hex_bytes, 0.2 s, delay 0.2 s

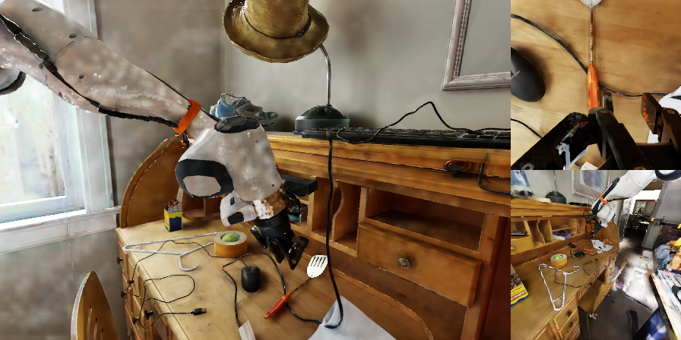R 75 305 519, 30 89 35, 75 0 -66, 29. Camera 459, 0 19 98, 100 -2 0

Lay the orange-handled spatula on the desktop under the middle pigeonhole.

7FE7FE80B800800800A79
